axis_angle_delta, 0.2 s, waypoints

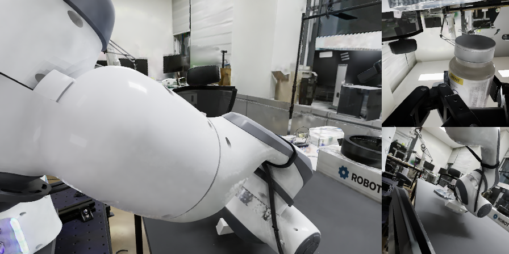R 478 24 119, 5 100 2, -99 5 12, 50. Camera 142 -552 410, 40 88 -25, 91 -41 0

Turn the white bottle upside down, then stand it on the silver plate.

position: 0.7 0.0 2.1; rotation: 0.60 -0.80 0.00 9.1; gripper: 1.0
